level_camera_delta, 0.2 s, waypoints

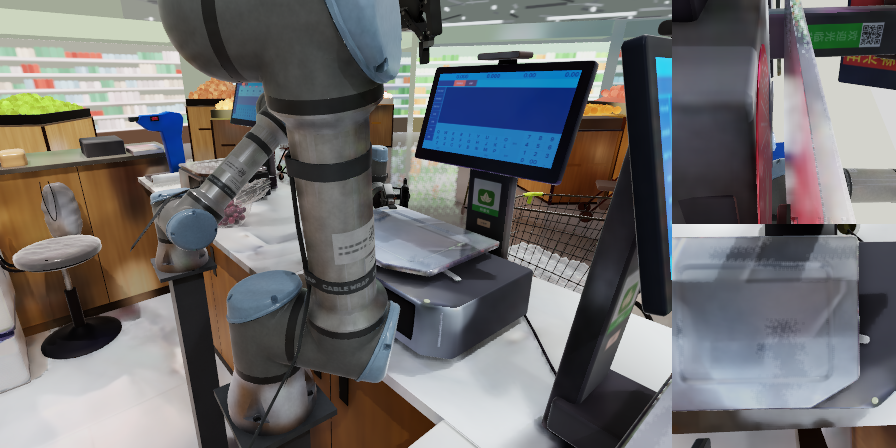R 137 -27 804, 10 99 7, 58 0 -81, 88. L 163 362 1080, 10 -3 -99, 0 -100 3, 24. Camera 522, 0 35 94, 100 1 0

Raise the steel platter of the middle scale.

R500500500 L497498504500500500476
